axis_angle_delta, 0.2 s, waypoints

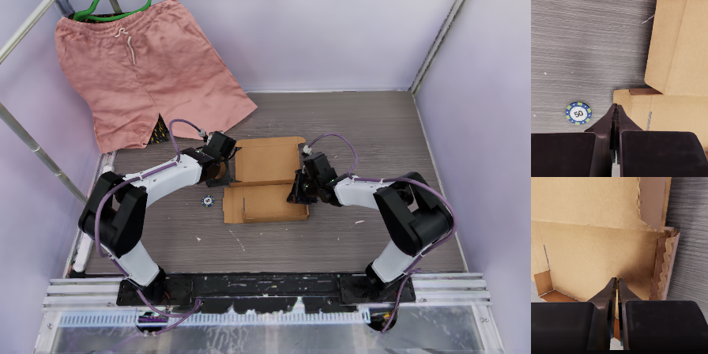R 280 -82 19, 42 46 -78, 7 -87 -48, 0. L 324 131 60, 49 -1 -87, 11 -99 7, 0. Camera -170 -9 944, 50 0 -87, -1 -100 -1

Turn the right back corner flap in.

right position: -0.5 -0.6 -1.8; rotation: -0.80 0.56 -0.19 2.8
left position: 3.0 -1.2 0.4; rotation: -0.84 0.10 -0.53 4.8
